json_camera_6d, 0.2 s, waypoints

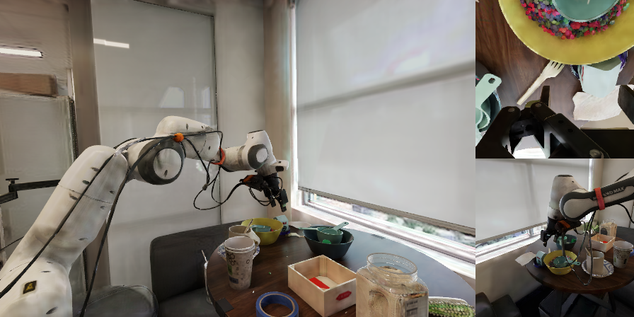R 176 211 993, 30 92 23, -43 -9 90, 73. Camera 402, -2 -100 -6
{"arm": {"position": [0.176, 0.211, 0.993], "rotation": [-0.852, 0.372, -0.368, -0.427, -0.086, 0.900], "gripper": 0.073}}

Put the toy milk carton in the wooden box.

{"arm": {"position": [0.196, 0.219, 1.056], "rotation": [-0.717, 0.440, -0.541, -0.617, -0.038, 0.786], "gripper": 0.073}}
